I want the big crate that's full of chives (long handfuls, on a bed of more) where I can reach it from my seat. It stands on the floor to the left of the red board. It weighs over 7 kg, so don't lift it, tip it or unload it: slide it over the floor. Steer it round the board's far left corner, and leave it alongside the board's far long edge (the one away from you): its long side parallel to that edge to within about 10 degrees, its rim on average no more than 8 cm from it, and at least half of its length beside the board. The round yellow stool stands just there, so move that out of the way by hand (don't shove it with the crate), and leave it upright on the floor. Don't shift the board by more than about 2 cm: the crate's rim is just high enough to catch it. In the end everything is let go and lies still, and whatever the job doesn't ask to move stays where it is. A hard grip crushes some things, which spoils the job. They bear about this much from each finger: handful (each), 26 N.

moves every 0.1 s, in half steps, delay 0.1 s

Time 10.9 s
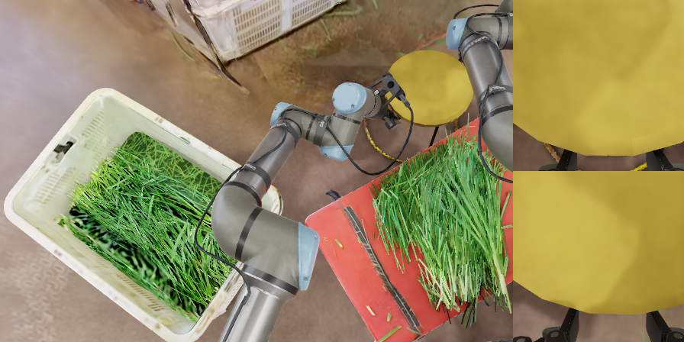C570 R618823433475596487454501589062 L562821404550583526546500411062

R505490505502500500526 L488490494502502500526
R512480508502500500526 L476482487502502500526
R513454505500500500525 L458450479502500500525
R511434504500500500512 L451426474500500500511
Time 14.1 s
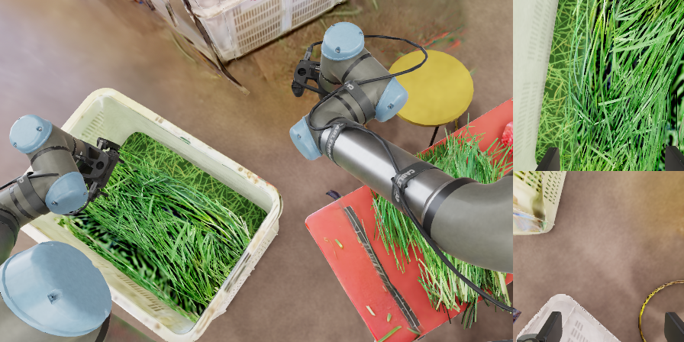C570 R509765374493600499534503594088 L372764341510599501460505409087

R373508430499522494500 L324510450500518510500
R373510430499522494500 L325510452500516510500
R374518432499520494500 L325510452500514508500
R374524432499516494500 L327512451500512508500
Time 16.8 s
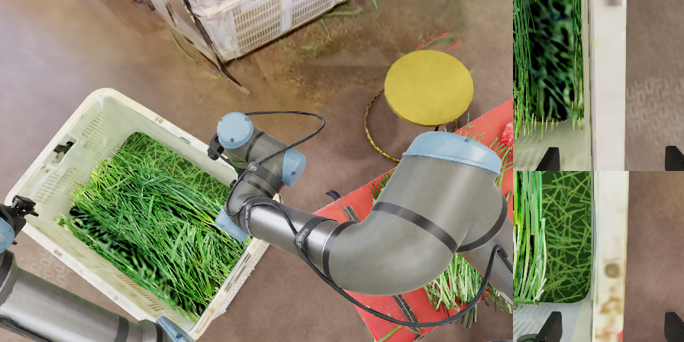C570 R462794347500600500555500583088 L301794318500600500444500417087

R505540505 L496538493
R508530508 L496528491
R507520511 L495520489
R507510513 L493512487
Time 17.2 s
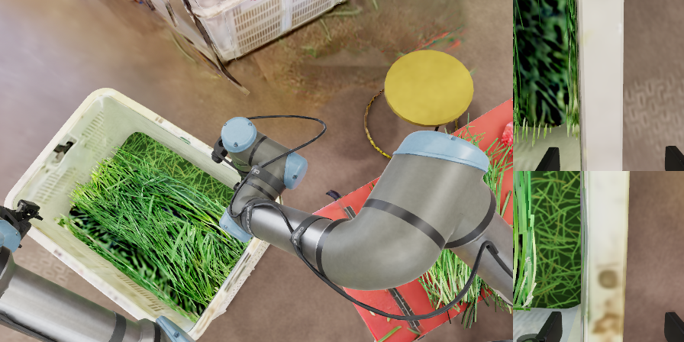C570 R463800348500600499555500583088 L300800317500600500444500417087

R507510513 L493512487
R504504509 L496506491
R503502505 L499504496
hold
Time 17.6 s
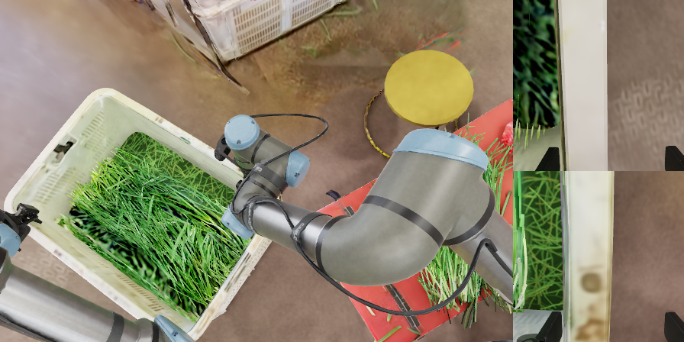C570 R464802349500600499555501583088 L299801315500600500444500417087

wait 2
R500500502 L500500498
R503500503 L499500494
R503500505 L498500492
R503500505 L500498492
R504500507 L501496494
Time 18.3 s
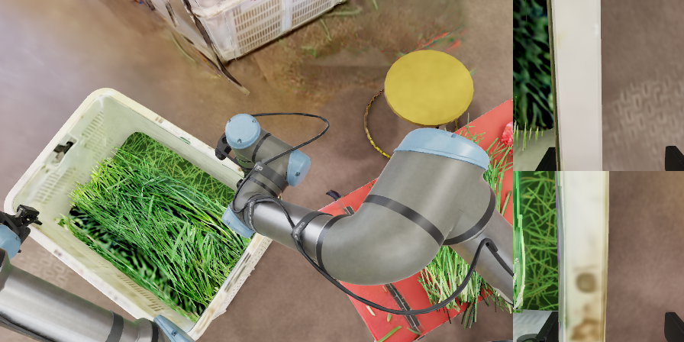C570 R464801350500600500555501583088 L299802314500600500444500417087

R504498507 L500494492
R502498510 L500494492500498500500
R500496510500498500500 L502494489500496500500
R499496515500494500500 L505494487500494500500
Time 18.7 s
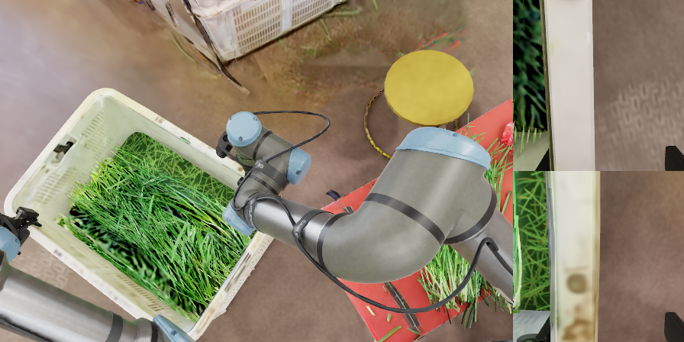C570 R465801351500600500555501583088 L300801313500600500445500417087

R500496516500494500500 L505494485500494500500
R499494523502494500500 L504496481500494500500
R500494529502496500500 L503496477500492500500
R500494535504494499500 L505492470500490500500
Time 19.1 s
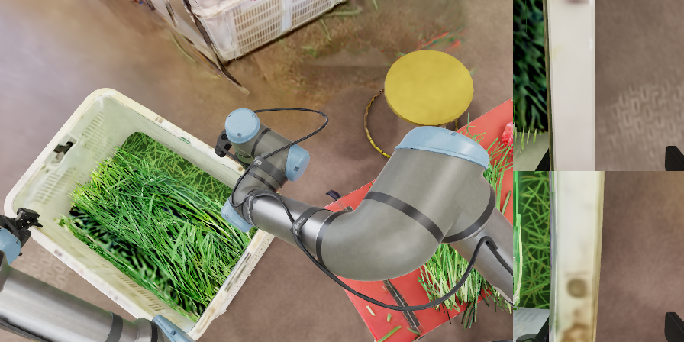C570 R465802352500600498552501585088 L301801312501600500447501415088

R494488546504492501500 L501496479498492502500
R497490548504492499500 L504492464498488500500
R494484555504492501500 L504490464498488502500
R500500500500500500500 L500500500500500500500
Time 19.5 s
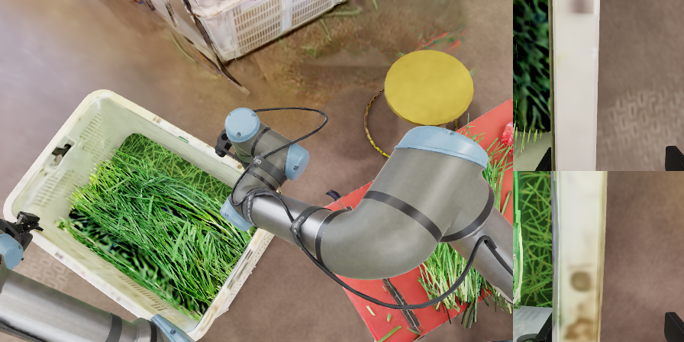C570 R464801355500600499550501587088 L302801309500600501450501413087

R500500500500500500500 L500500500
R495494513 L492504520
R491492525 L493502514
L497500507
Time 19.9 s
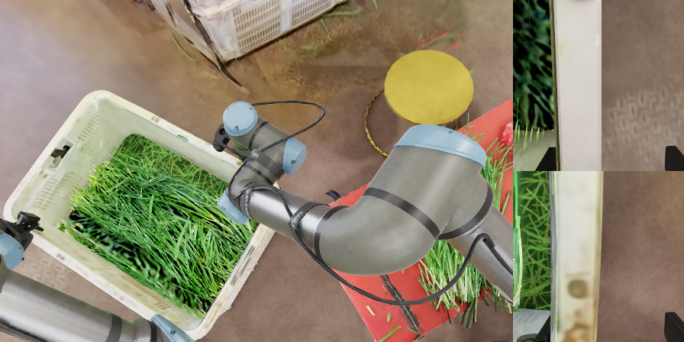C570 R464801357500600499548501588088 L301801310500600501450501413087

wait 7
R500506498 L502506500
R497514497 L502514500
R499512496 L502514498
R500506498 L501508494
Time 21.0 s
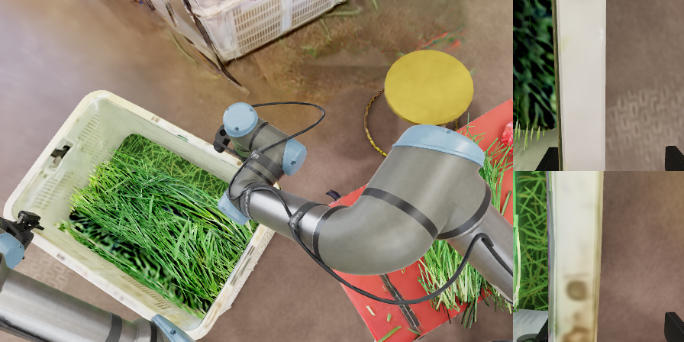C570 R464803356501600499548501588088 L302802310500600501450501413087

R502500502 L498502492
R503498505 L498502490
R504498507 L498498492
R504496507 L498496490500498500500
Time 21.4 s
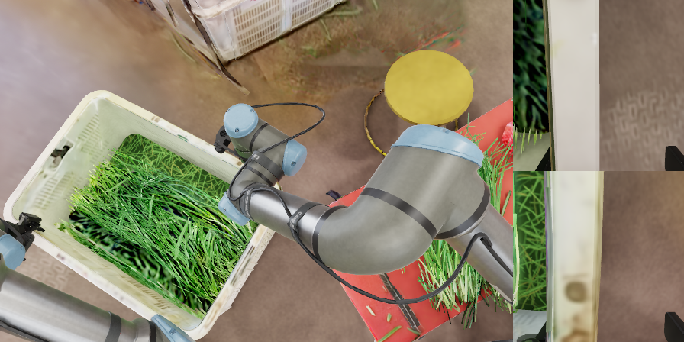C570 R464803357501600499548501588088 L302803309500600501450501413087

R503494512500498500500 L500494490
R502492516 L504496489500496500500
R501490522502496500500 L503494485500494500500
R500488527502496502500 L502494483500492500500
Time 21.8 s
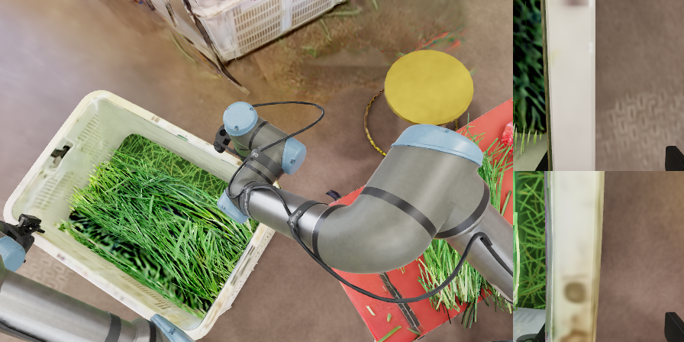C570 R464803357501600498547501588088 L303802308500600501451501413088

R499486533502494502500 L500494482500494500500
R496484538502492502500 L501494477498492500500
R500500500500500500500 L500500500500500500500
R500500500 L500500500500500500500
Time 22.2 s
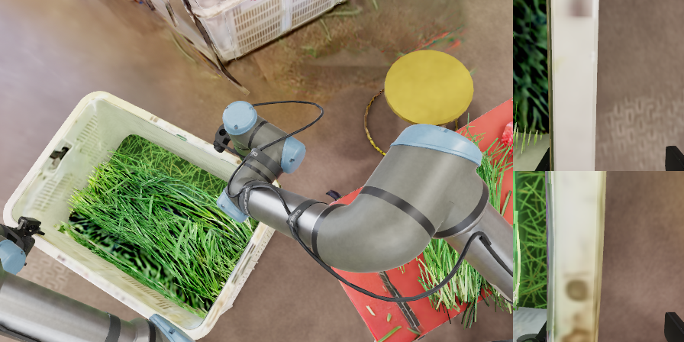C570 R464804358501600498545501589088 L304802307501600502453502412087

R503500485 L498498498
R501492496
R503496495 L494500508
R498494500
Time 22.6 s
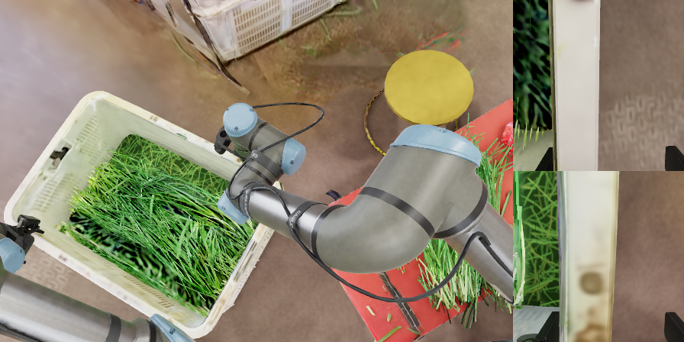C570 R464804356502600497547502588088 L303801307501600502454502411087

R498496500
R498496500
R498496500
R498496500
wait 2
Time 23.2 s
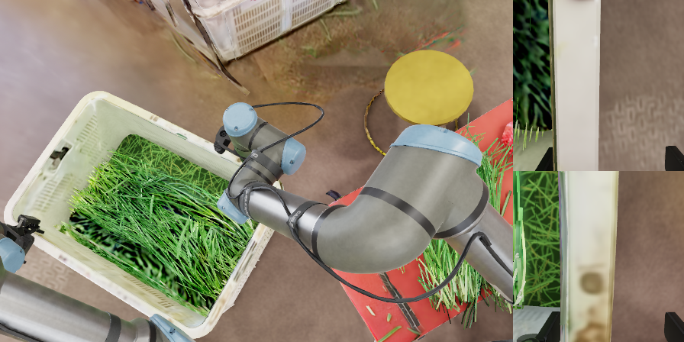C570 R464804356502600497547502588088 L303801307501600502454502411087

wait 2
R501500504 L500500498
R504500507 L501500496
R506500509 L501500496
R509502510 L501500496
R508502508 L501500496
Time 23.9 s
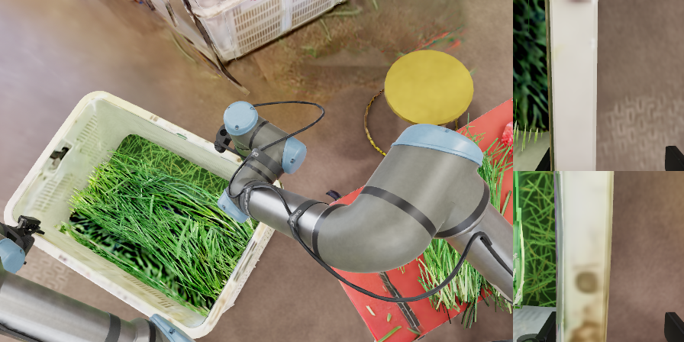C570 R464803357501600497547502588088 L303802307501600501454502411087

R506502509500498500500 L501498494
R506502507 L502498491
R506500507 L500496490
R504500509 L499494488498498500500
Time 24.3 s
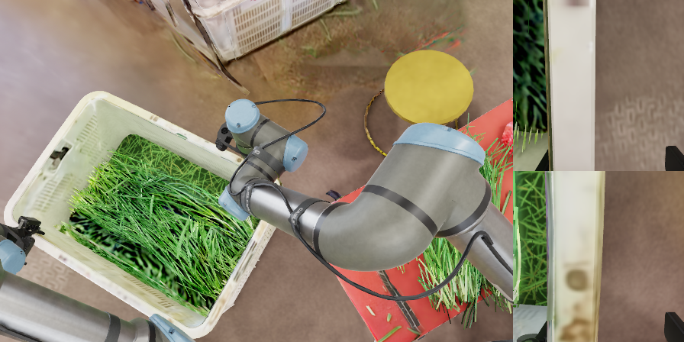C570 R465803358501600498546502589088 L304802306501600502454502411088

R503498512500498500500 L498494484498496500500
R500496516500496500500 L503490477498494500500
R500496518 L502494481
R499496523502496500500 L504490472500492500500
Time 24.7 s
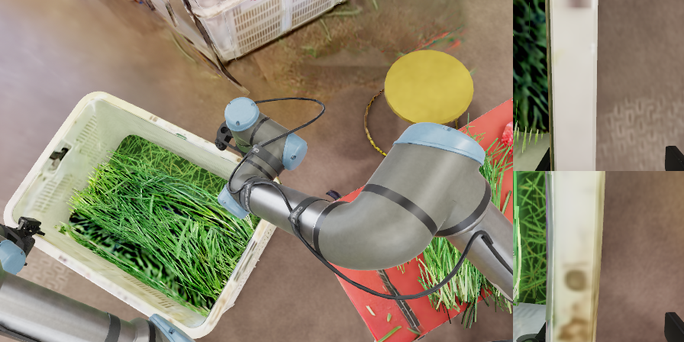C570 R465803359501600497544502590088 L304801306501600502455502411087

R501496522 L502490473500494502500
R500494527502496502500 L505484466498492502500
R501492531 L500492482498494502500
R498490537502494502500 L502488471498492502500
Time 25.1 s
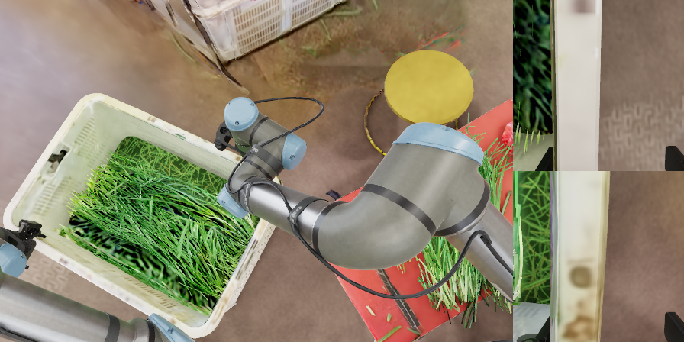C570 R464802361501600497541502591088 L306800302502600502458502409088

R503498520 L498494484
R499494531502496500500 L498494482498496502500
R503494530502496500500 L498494482
R500492537502494500500 L501494477498494502500
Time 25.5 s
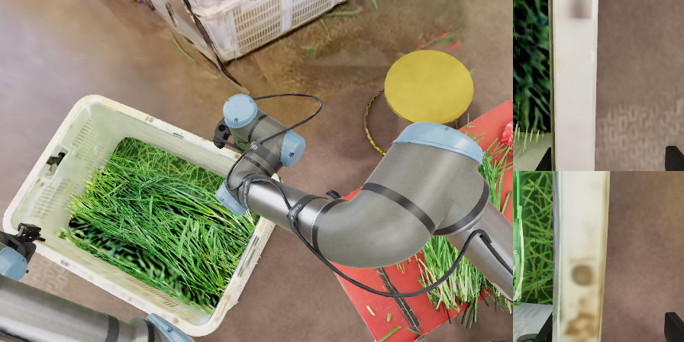C570 R463802363501600497539502592088 L306801301502600502460502409087

R503496524 L500490473498492502500
R499492533502494500500 L502496481498494500500
R501494531502494500500 L504494474498492500500
R501496533 L505494476
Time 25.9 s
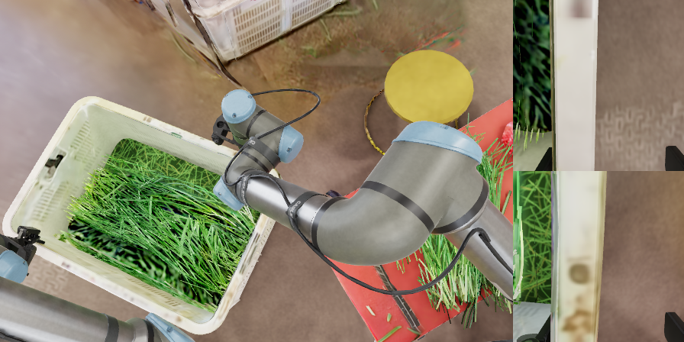C570 R463801364501600498537502593088 L307800299501600502462502408087

R501498524502498502500 L502492475498494502500
R498496529 L505490470498494502500
R499492533502496502500 L506486464498492502500
R496494538502494502500 L505488470498492500500
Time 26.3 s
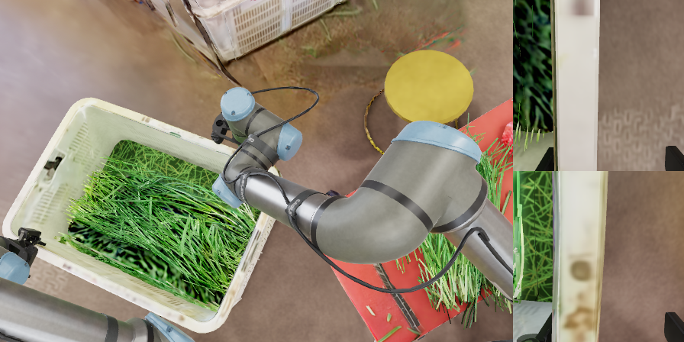C570 R463801366501600498535502593088 L308800298501600502464502407087

R500496527 L502488473498492502500
R496492538502492502500 L505486466497492503500
R501496524 L502484465497492503500
R497496531502496500500 L500494484498496500500
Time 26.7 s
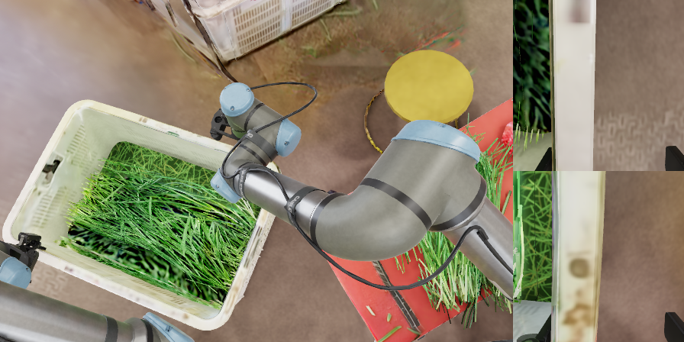C570 R462801368500600498532502595088 L309799294501600501467502406088

R501496524504498499500 L502496481
R498494529 L502496481498494500500
R498492527504496501500 L506492474498492500500
R497494531 L504494481498494502500
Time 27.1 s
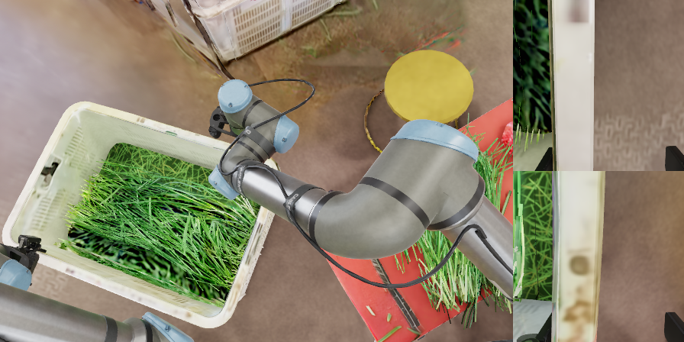C570 R461800370501600498530502595088 L310799293501600501468501405088

R499496523502496502500 L507490470498492502500
R494492536503494503500 L502496483498496502500
R495496534502494502500 L508492473498494502500
R498494535 L507492476498492500500
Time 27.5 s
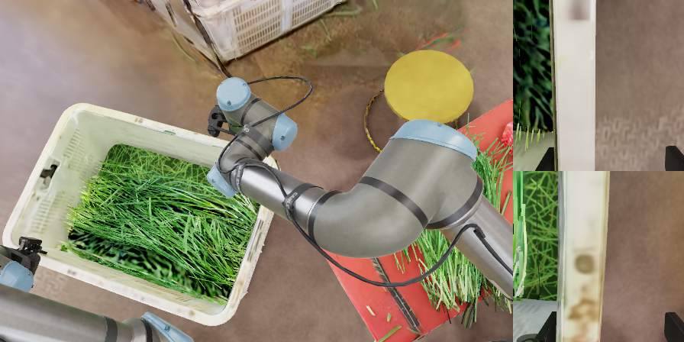C570 R460800371501600498528501596088 L311799291501600501470501405087

R495496540502494502500 L509488469498492502500
R503500520502498500500 L500494484
R499496533 L505492478498492500500
R501500531502496500500 L504496483
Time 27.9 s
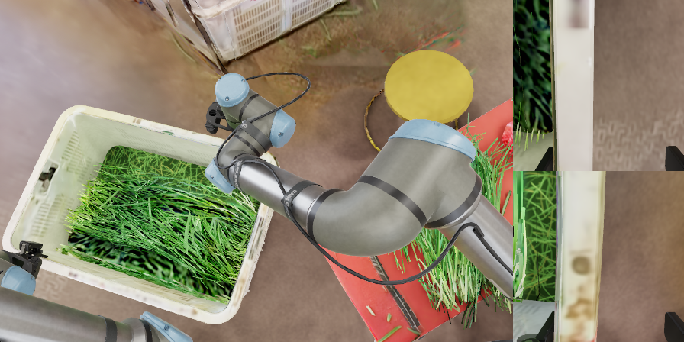C570 R459799374500600498525502597088 L313798289500600501473501404088

R501500524 L508492473498494500500
R497496533504496501500 L506494480498496502500
R498498535504494499500 L508490473498494502500
R503498524 L502494483498494502500
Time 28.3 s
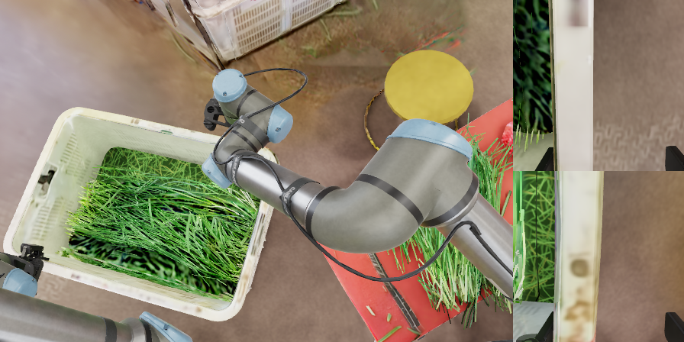C570 R458799376500600499523501597088 L314798287501600501476501403088

R501496531502494500500 L508488473498492502500
R502500526 L506490480498494502500
R504500518 L506486474498492502500
R501496524502498502500 L504490481
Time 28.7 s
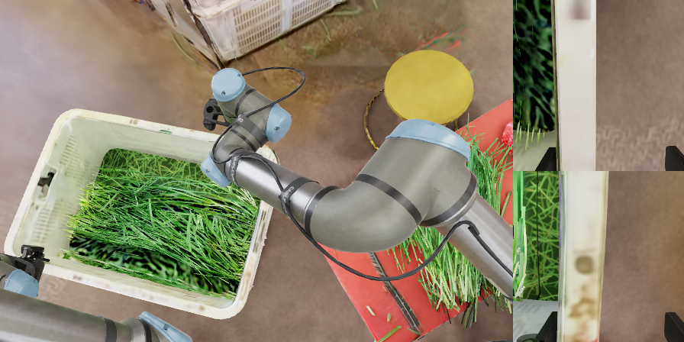C570 R458799377500600499520501598088 L315798286501600500477501403087

R501498522 L506484472499492504500
R504500516 L499496488
R501498520502498502500 L500490484
R504498516 L501494485498496500500
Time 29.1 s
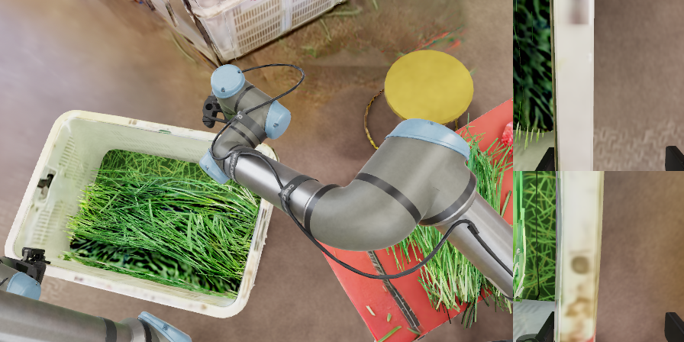C570 R457798378500600499519501598088 L316798284501600500479500402087

R501498520 L503490479
R504498516502498500500 L499496488
R502496518 L499492486
R503498514 L496494491500496502500
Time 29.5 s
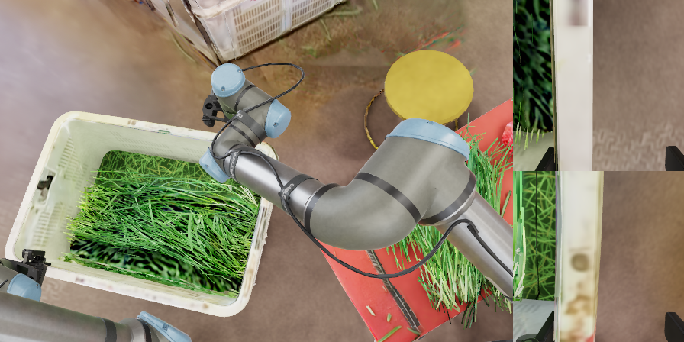C570 R457798379500600499517501598088 L317797283501600500481500402088

R505498513 L498492484
R505498513 L498496490
R505498513 L499492486
R505498513502500502500 L496494493
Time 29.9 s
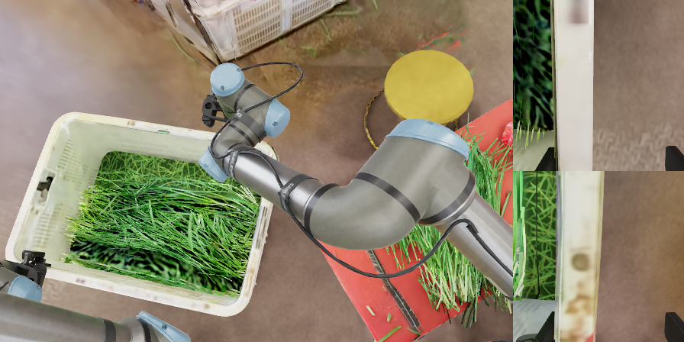C570 R457798380500600499517501599088 L317797282501600501482501402087

R506498515 L497492488
R506498515502498502500 L498494490498496502500
R506496515 L499490486
R507496515 L498494490
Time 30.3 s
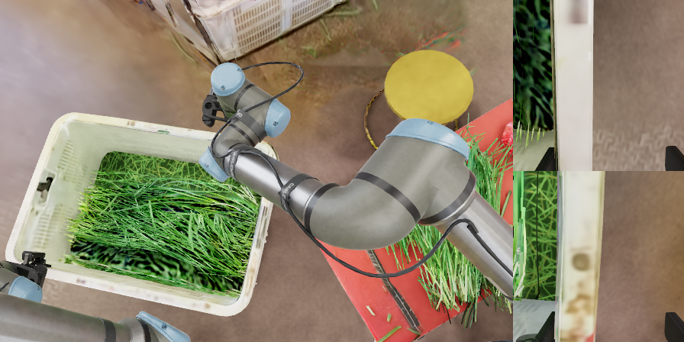C570 R457798380499600499515501599088 L318797282501600501482501402087

R508496517 L497492488
R507498515 L494496493
R509498514 L496492491
R511498512 L495496495
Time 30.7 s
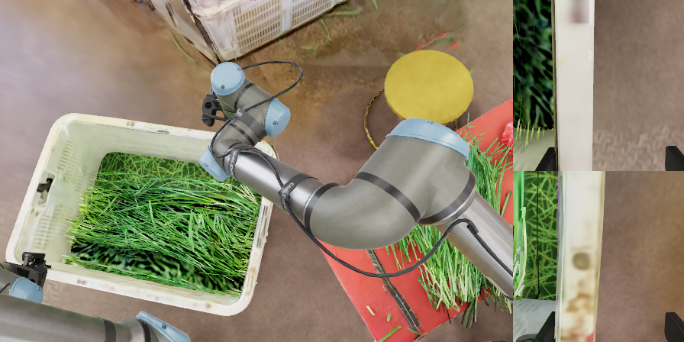C570 R457798380499600499515501599088 L318797281501600501483501401087

R511496514 L494492493
R500500500500500500500 L500500500
R500500500
R498498500 L500500502
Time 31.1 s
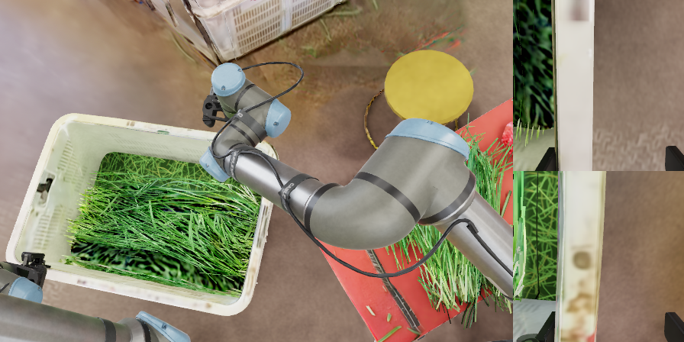C570 R457799380499600499515501599088 L318796281500600501484501401088

hold
hold
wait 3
R500510500 L500512502
R500518500 L503524503
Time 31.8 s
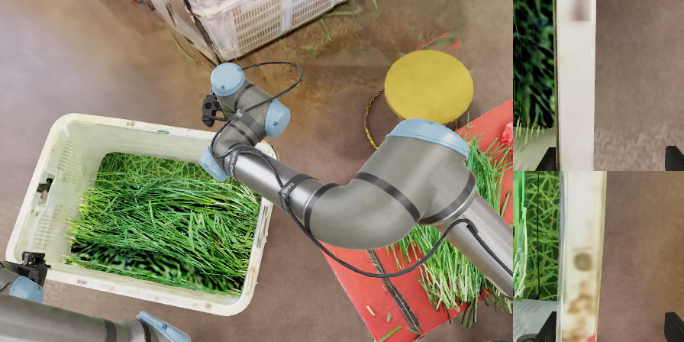C570 R456798380499600499515501599088 L318796281500600500484500401087

R502518500 L503522503
R502520500 L502522502
R504524499 L500524502
R504522499 L502522500
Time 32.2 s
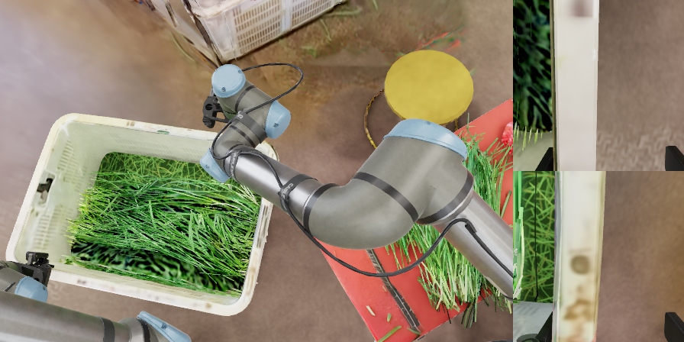C570 R456801380499600499515501599088 L318801281500600500484500401087

R504512501 L502508500
R507506503 L502500498
R507506505 L503500495
R506506507 L503500493
R504504509 L502498491
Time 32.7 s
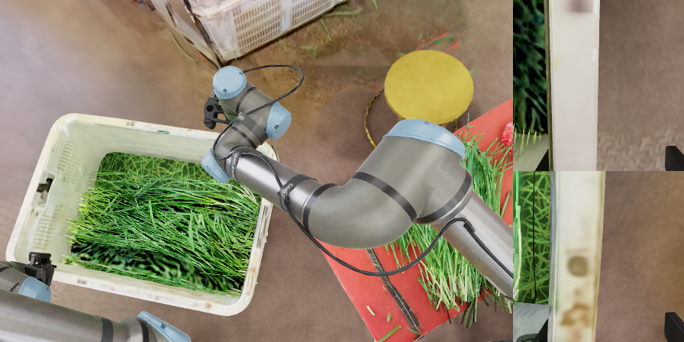C570 R456802380499600499515501599088 L318802282500600501484500401088

R503504512 L502498489
R502502516502498500500 L503496485500498498500
R498500519 L504494483
R493496524502496500500 L509492477500496498500
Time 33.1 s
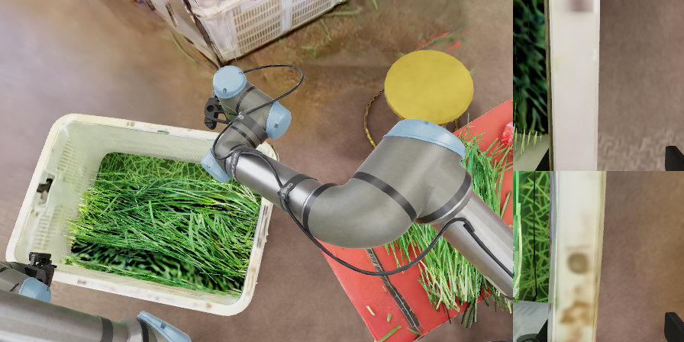C570 R457802380499600498514502599088 L319802281500600501484501401088

R500500500500500500500 L500500500500500500500
R500500500 L500500500
L498504511
R505506495 L497502507
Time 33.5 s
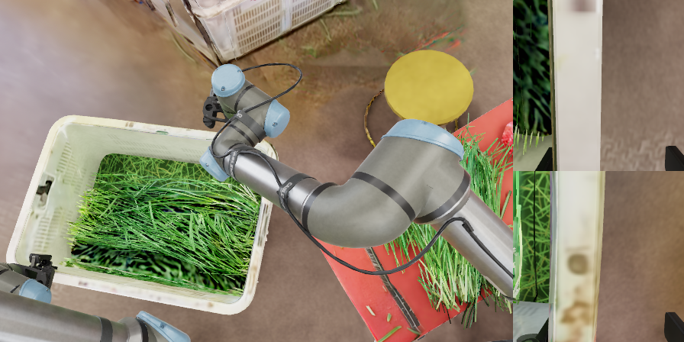C570 R457802380500600498514502599088 L319802281500600501484501401087

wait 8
L499500496
L500500492
R500500500 L500500490
L500500490
